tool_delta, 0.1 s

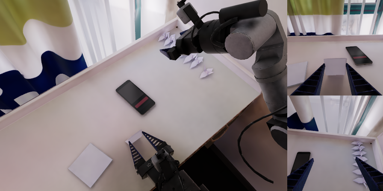R 97 525 510, -57 60 56, 69 -2 72, 103. L -19 635 208, -61 5 79, 79 0 61, 51. Camera 713, 0 87 50, 100 0 0

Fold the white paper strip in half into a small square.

L500500500500500500489
